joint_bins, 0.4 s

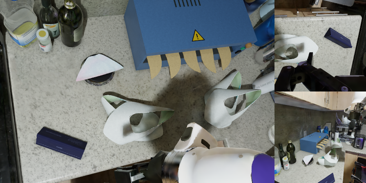R joints 9 -55 -6 -160 10 111 -10, 292 69 350, 7 26 -96, -19 95 25, 88. Camera 301 203 953, 27 -23 -94, -6 -97 22

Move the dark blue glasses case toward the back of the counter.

147 159 137 122 127 164 110 255
